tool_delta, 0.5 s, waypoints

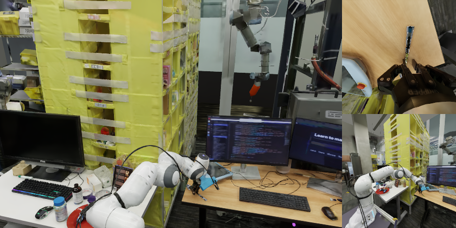R 172 1129 1501, -9 97 23, -77 8 -64, 29. Camera 1107, 0 34 94, 100 0 0

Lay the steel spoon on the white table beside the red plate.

R500500500500500500471
